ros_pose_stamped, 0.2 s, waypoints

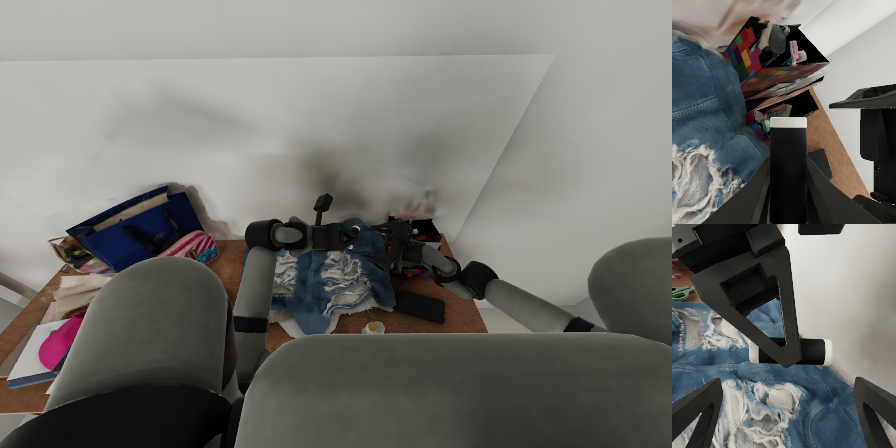R 457 -28 199, 43 88 -18, 88 -37 31, 81. L 478 18 191, 38 -80 -47, -46 -60 65, 20. Base. Camera 62 60 679, 69 0 -72, 0 -100 -1
right_pose: {position: {x: 0.4574, y: -0.0280, z: 0.1995}, orientation: {x: -0.577, y: -0.506, z: -0.592, w: 0.247}}
right_gripper: {position: 0.0809}
left_pose: {position: {x: 0.4782, y: 0.0177, z: 0.1912}, orientation: {x: 0.847, y: -0.128, z: 0.289, w: 0.428}}
left_gripper: {position: 0.0195}
base: {forward: 0.0000, left: 0.0000, turn_left: 0.000}

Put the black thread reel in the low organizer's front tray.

right_pose: {position: {x: 0.4569, y: -0.0282, z: 0.1990}, orientation: {x: -0.576, y: -0.508, z: -0.590, w: 0.249}}
right_gripper: {position: 0.0817}
left_pose: {position: {x: 0.4782, y: 0.0183, z: 0.1906}, orientation: {x: 0.848, y: -0.127, z: 0.288, w: 0.427}}
left_gripper: {position: 0.0000}
